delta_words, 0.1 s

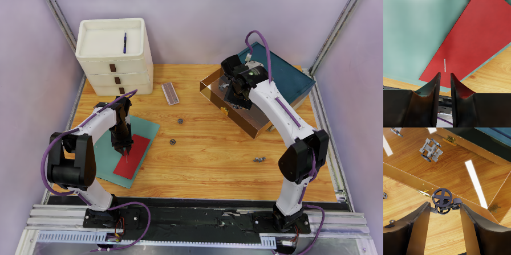R 165 749 547, 18 83 52, 91 5 -40, 45. L -275 905 422, -7 100 4, 98 7 17, 12. Camera 957, -1 86 51, 100 1 0

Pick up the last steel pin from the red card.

R right 18 up 7 away 11 cw 7 tipright 1 close 6 L right 0 close 1
